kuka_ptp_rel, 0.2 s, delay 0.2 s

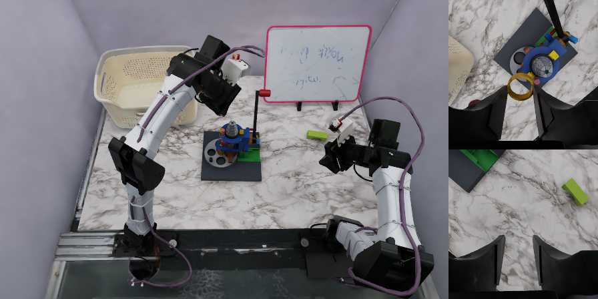R joints -16 55 49 -52 -38 -45, 232 -283 177, 58 47 -67, 64 -77 1, 41. L joints -34 112 129 -75 9 12, 359 55 271, 35 -40 -85, -74 -67 1, 38. Camera -168 55 940, 49 -1 -87, -1 -100 1

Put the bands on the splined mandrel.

R: GRIP(42.3)
L: PTP_REL {A1 -1.25, A2 0.45, A3 1.07, A4 -0.48, A5 -0.61, A6 -0.61}
L: GRIP(35.5)
